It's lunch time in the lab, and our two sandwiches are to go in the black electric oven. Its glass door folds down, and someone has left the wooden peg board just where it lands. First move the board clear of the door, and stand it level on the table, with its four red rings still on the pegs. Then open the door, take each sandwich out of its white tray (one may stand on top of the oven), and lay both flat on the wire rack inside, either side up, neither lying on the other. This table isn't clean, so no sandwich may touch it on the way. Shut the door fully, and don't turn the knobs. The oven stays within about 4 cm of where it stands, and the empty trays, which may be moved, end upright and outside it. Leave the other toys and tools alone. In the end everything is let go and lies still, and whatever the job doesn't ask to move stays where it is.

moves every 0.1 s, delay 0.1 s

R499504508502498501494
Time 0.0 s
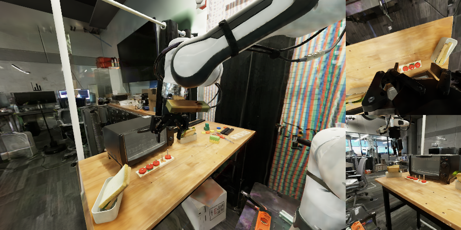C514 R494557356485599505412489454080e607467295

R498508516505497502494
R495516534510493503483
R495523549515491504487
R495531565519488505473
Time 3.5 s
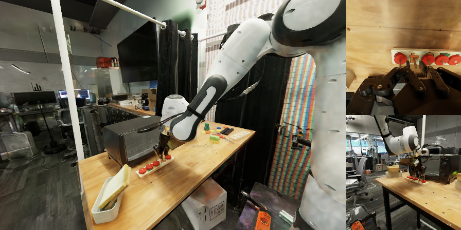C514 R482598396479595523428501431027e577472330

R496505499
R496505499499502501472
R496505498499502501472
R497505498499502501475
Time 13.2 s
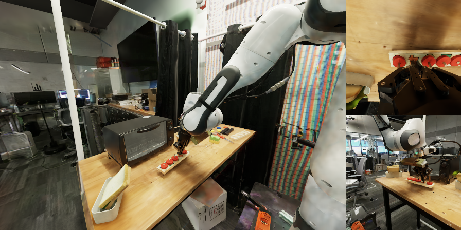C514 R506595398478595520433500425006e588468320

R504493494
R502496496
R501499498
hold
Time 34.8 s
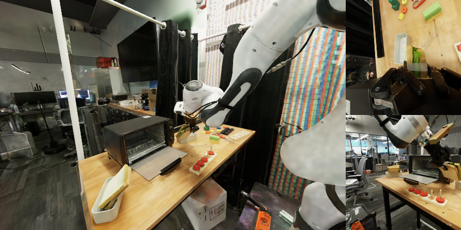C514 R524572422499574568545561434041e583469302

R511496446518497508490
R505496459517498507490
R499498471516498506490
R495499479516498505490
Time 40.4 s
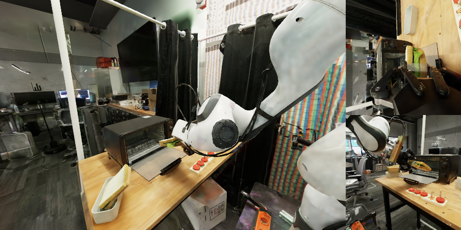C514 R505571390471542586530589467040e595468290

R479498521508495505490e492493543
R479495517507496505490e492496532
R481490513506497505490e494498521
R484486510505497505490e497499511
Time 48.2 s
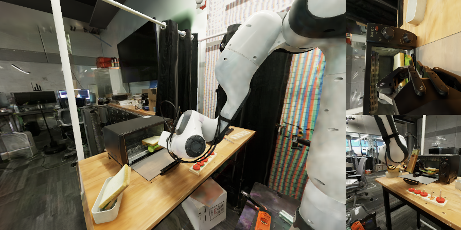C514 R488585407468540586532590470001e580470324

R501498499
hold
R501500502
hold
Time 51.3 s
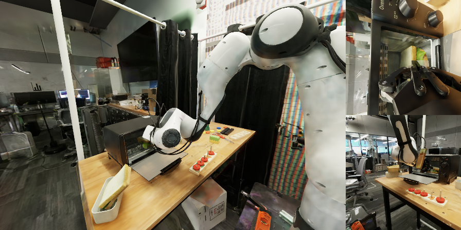C514 R468582422467538587531591472000e571478340

R498511501
R498511500
R498510500
R498510500
R498510500
R498510500
R498510499
R499510499
R499510499
R499510499
R499510499
R505504493
R511499488
R525495475
R539492462
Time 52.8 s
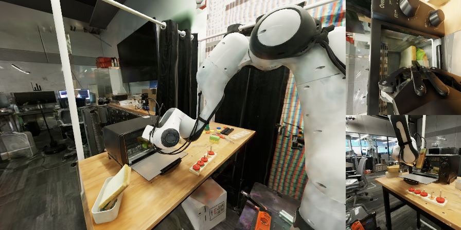C514 R469583421467539586532590471000e572477338

R550488447498499498500
R556478439
R546472429501500498500
R535470422501500496500
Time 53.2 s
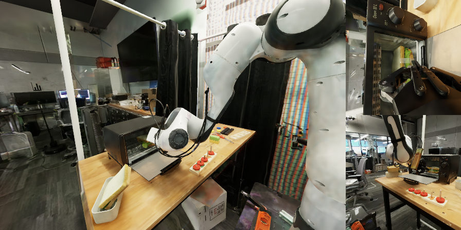C514 R478582406468544584535587467000e577472327

R519471412501498493500
R507473407501496490500
R500475406502487488514
R498476408502480487509
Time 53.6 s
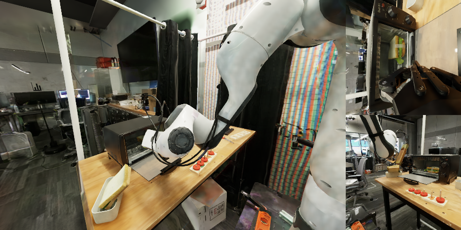C514 R475578381468550581544583467003e583468314

R500479418502471488532
R502480426502466489523
R504482436502463490540
R505483443503461491534
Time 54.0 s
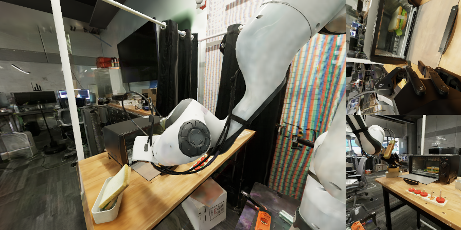C514 R469574354449557565563576483030e590467303

R505486448503461492540
R505489451502462492534
R505491460502469494533
R503492469502476496525
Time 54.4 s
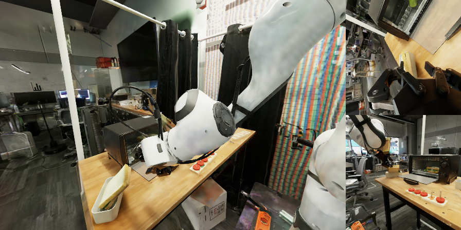C514 R468571339432562540570570511064e594467300

R503493481501486498516
R503496489500493499507
R504499495
R504500498
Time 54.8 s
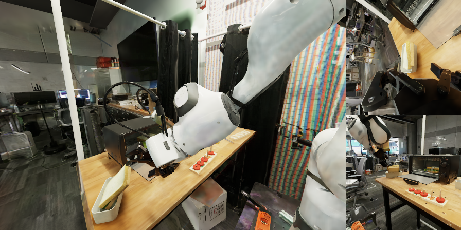C514 R467569334429562533570569519080e595466301

R505500499
R505500499
R504500500
R503499500
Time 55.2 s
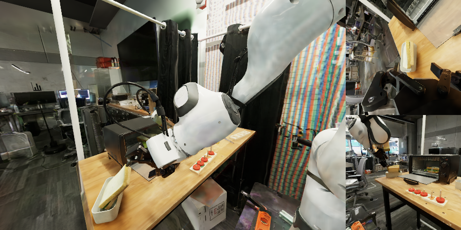C514 R468570334429563532570568520080e595466301

R502498500
R502498500
R502498500
R501498500
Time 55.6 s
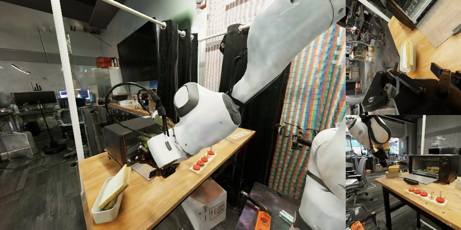C514 R468570334429563532570569520080e595466301

R501498500
R501498500
R501498500
hold
hold
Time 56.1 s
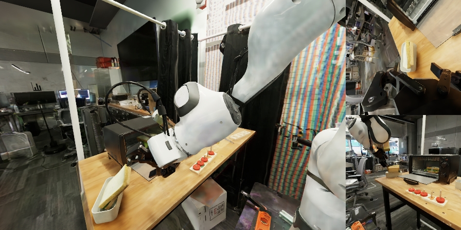C514 R468569334429563532570569520080e595466300

hold
R502502500
R502502500
R495507503500501500495
R488512506500501500495
R477521511500501500489
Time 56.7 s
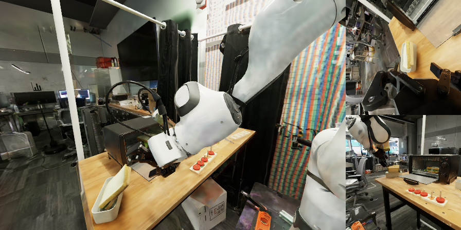C514 R468570335429562533570569519074e594466302

R467529515500501500493
R459534516499501500487
R453538517499501499493
R456535514498500499491
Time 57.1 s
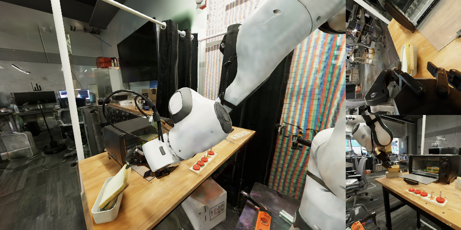C514 R462575339429562535570569518060e588467307

R460532512
R470523508
R478515505
R484509503
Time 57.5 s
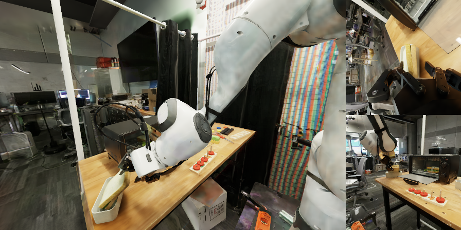C514 R455582341430563533570569516057e579469315

R488505503
R490504503502499500460
R491505503502499500460
R492506502502499500460
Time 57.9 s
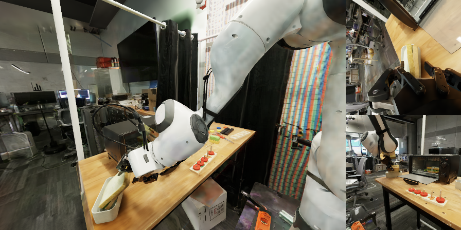C514 R454582341430563534570569517044e578469317

R494506501501499500460
R496504500501500500464
R499503499500500499472
R506493500500500499473
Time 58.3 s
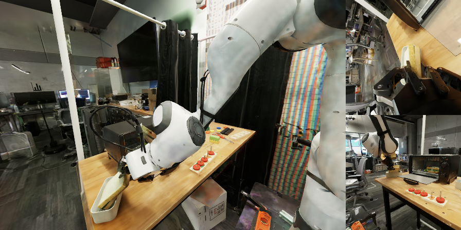C514 R452583342429562534570569518026e577470318

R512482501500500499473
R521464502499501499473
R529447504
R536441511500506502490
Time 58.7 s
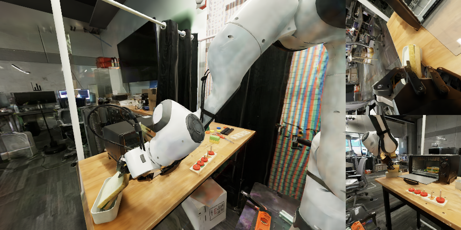C514 R452579341430564532571568519026e579469316

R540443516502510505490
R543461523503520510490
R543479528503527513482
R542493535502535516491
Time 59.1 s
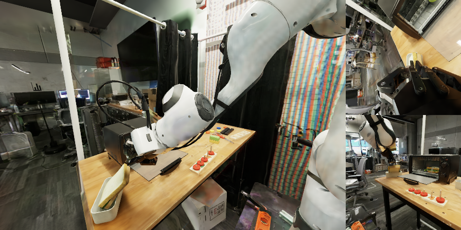C514 R459567348431558543568573511002e588467308

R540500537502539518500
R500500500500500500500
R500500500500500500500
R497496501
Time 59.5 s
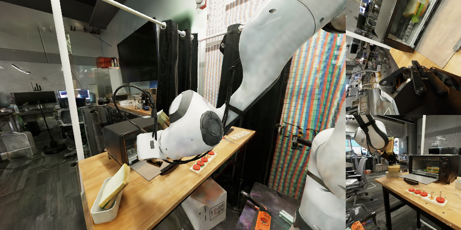C514 R463568353436552556563577502000e591466304

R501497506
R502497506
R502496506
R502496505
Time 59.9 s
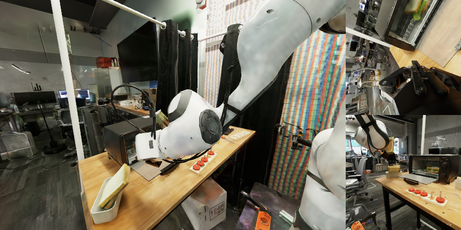C514 R463569353436552556564577501000e590467305

R502496505
R502496504
R502497502
R502497500
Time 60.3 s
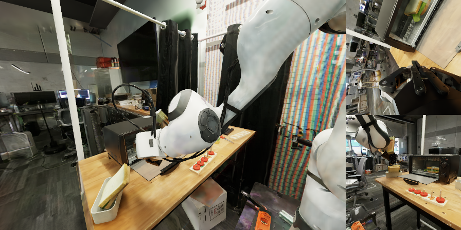C514 R463568354436552557563577500000e590467305

R502498499
R502498498
R502498499
R501497499
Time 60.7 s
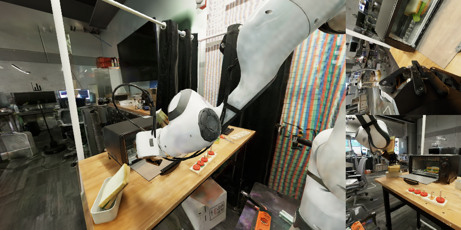C514 R463568354436552556563577500000e591466305

R501498500
R501498500
hold
hold
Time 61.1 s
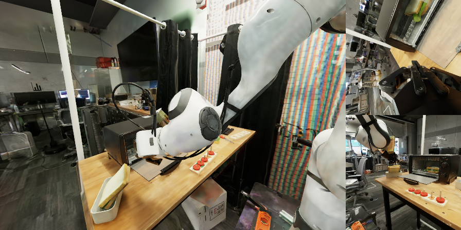C514 R463567354435552556563578501000e591466305

R502501500
R502502500
R502502500
R503503490499496498522
R504504480499491496522
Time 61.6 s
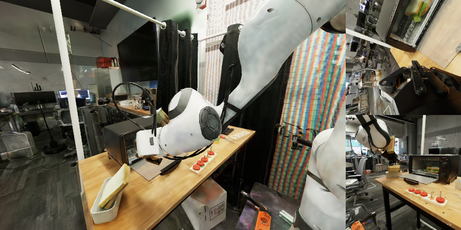C514 R463568353435552555563577501002e591466304

R507505465498484493540
R509505455498478490540
R509504458499480491540
R508502465499483493540
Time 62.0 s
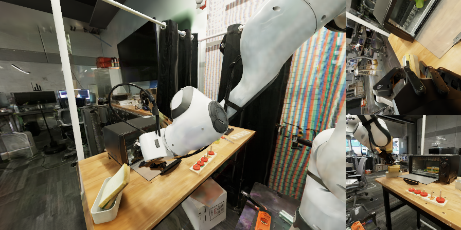C514 R465570342431560540569572511037e592466303

R505501479500490496540
R503501489501494498534
R501500495501497499525
R500500497501499500517
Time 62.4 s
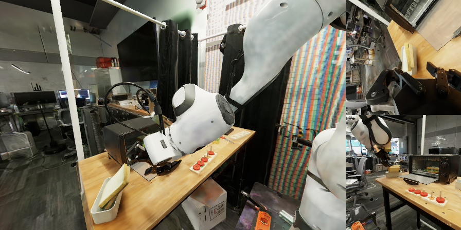C514 R466570337430563534570569517072e593466302

R499500497500499500508
R499499497
R499500498
hold
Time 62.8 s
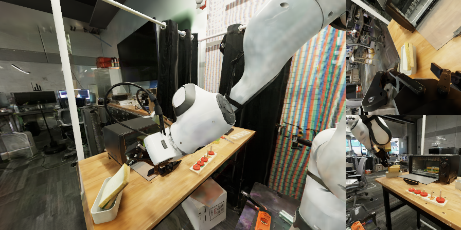C514 R466570336430563534570569517080e594466302

hold
hold
hold
R492506504
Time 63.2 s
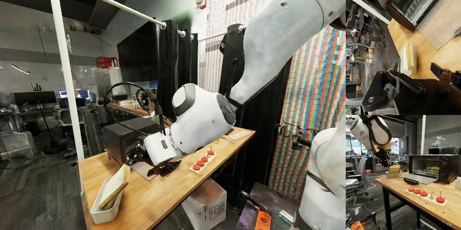C514 R466570336430563533570569517080e593466303

R484512508500499500500
R473521512499498500500
R463528515498498500500
R458532515497499500485
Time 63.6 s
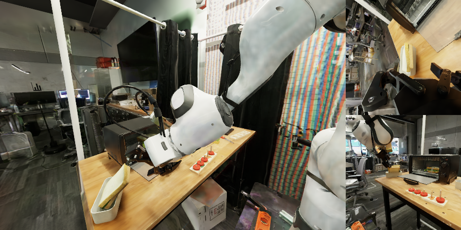C514 R464572339429562533570568521080e590467307

R457533513496499500485
R460531510496500500479
R463527508496500501489
R471519505497501501491
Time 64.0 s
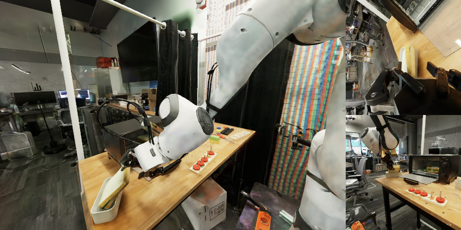C514 R456580343430564532571568521058e580469315

R479511502
R485506501
R488502500
R490501501499501502460
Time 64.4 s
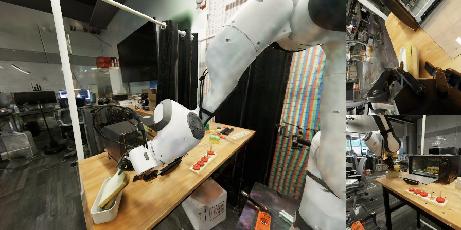C514 R453583344430564531571568520056e576470319

R490502501499501502460
R492503501499501501460
R494503500499501501460
R496503499499501500465
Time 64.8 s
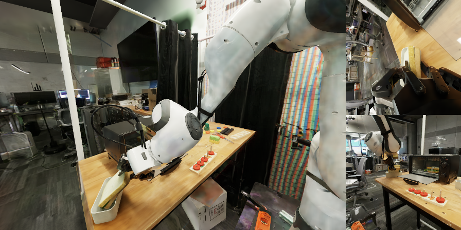C514 R451583344429563531570569520027e575471320

R499503499499500500472
R501502499499500500473
R502502499500500500473
R505494500
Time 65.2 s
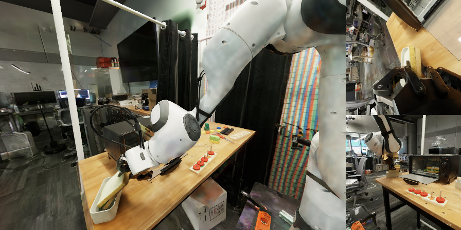C514 R450583344429563531570569519027e574471320

R509487500
R512480501
R515474502
R515475502
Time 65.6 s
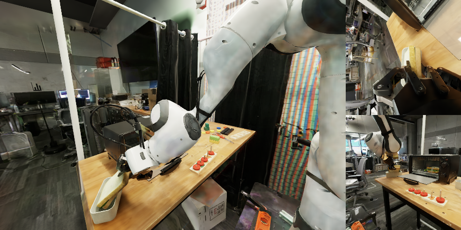C514 R450582344429563530570569519027e575471320

R514478503
R513484503
R513489502
R513491502
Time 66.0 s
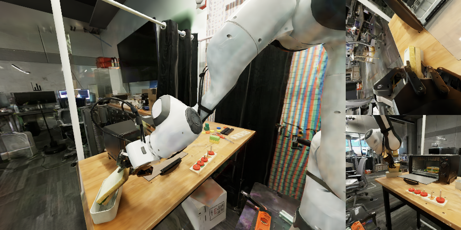C514 R451579344428563530569570519027e577470318

R512491503
R511491503
R508492502
R505495501
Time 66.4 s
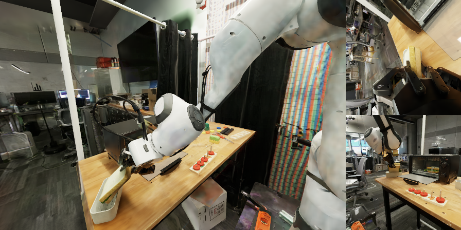C514 R453577345429563531570569519027e579469317

R502498500
hold
R498502500
R497503500
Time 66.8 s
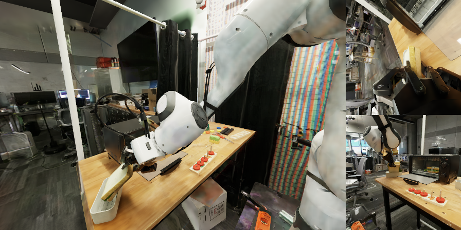C514 R455576344429563531570569519027e581469316

R497502500
R497502500
R497502500
R497503500
R497503500
R497502500
R497501500
R497500500
R497499500
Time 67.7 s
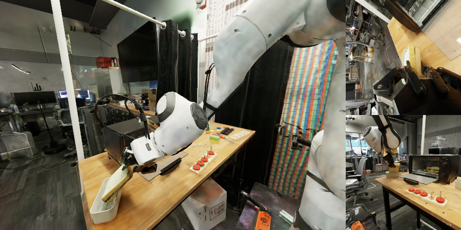C514 R454577344429564531570569519027e580469316

R497499500
R498499500
hold
hold
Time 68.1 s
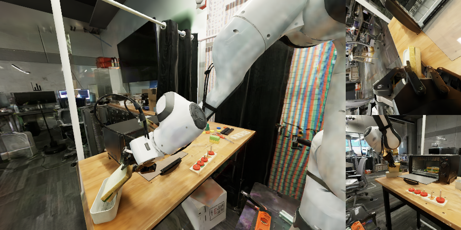C514 R454576345429563531570569519027e580469316

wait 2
R504491500
R508483501
R516472504500502501490
R523462508500505502490
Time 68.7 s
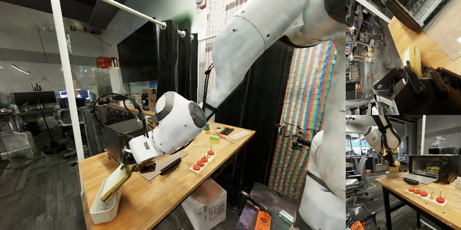C514 R454575344429564530570569518027e581468315

R529466516502513506490
R535476521503520509490
R538489526504527512490
R539497529504533514490
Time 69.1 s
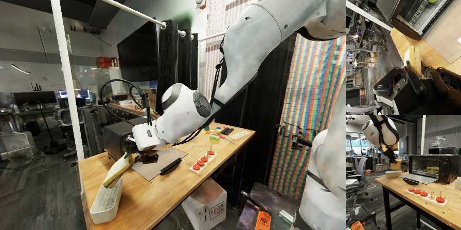C514 R458567351431559541568573509027e587467310

R538500529505536516490
R537500529505537517490
R537500529505537518490
R536499530505536518490
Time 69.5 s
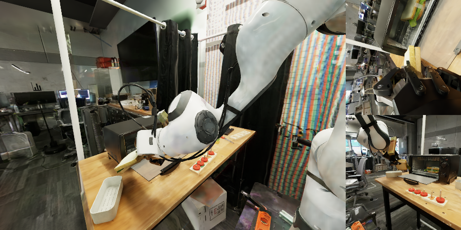C514 R466569361443548567556582489027e590467306

R535499530505535518490
R532500529505534518490
R525502523504528515490
R518503517503522512490
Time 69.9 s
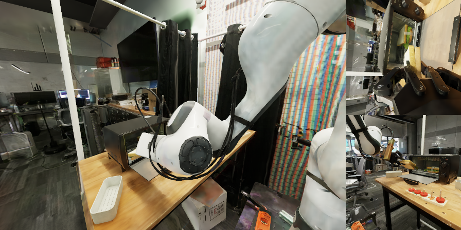C514 R477569371465537586535590476027e588467306

R509502509502513509490
R503499504501507506490
R500497501501503505490
R499495500502502504490
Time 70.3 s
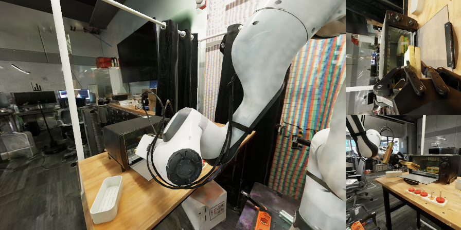C514 R478571373470536589530591473027e585467307

R500495500502502504490
R500495499502502503490
R499496498501501503490
R499498498
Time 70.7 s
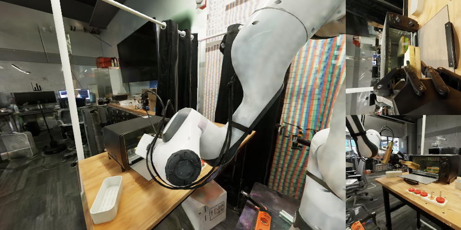C514 R478570373471534589528592474027e585467307

hold
hold
hold
hold
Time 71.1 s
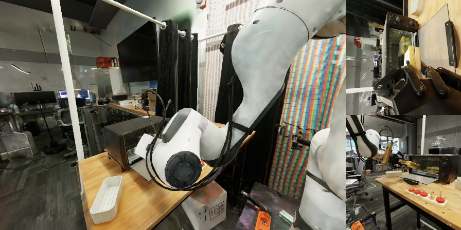C514 R478569372471534590527593474027e584467308

R493501507
R487503513500498500490
R473505526500497500490
R462509538499496500490
R455512546499496500490
R452516549498495500490
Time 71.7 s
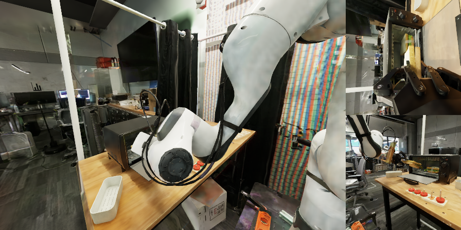C514 R471569380469532589526593476027e579469314

R455519543497495500490
R459519536497496500490
R466518527497496499490
R470515522498497499490
